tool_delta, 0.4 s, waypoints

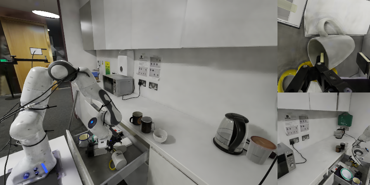R -141 693 716, 38 86 34, 65 -51 57, 63. Camera 571, 1 31 95, 100 -4 0

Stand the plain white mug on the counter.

R497500514499501500491
